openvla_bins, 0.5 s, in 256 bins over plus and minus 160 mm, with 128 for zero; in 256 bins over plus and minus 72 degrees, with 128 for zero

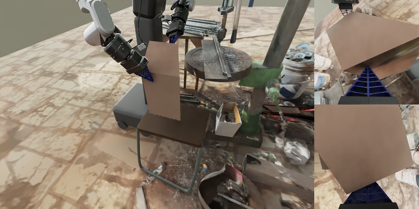R -24 -111 749, 66 49 57, 69 -10 -71, 0. L 75 -326 943, -33 93 -16, -61 -9 78, 0. Camera 498, -6 -77 -64

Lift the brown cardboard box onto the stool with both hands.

126 147 142 126 128 131 0 124 148 141 126 133 127 0
